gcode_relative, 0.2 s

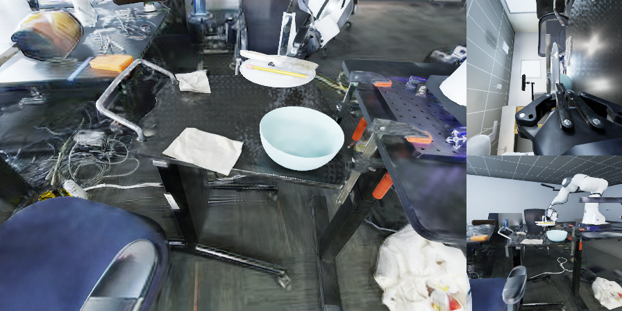R 360 -203 107, 39 92 3, 1 3 -100, 4. Camera 429 465 360, 10 -71 -70, -99 -14 0

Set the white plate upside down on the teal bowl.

G91 G1 X-4.1 Y26.4 Z-0.1 A0.1 B0.0 C2.3 S0.0
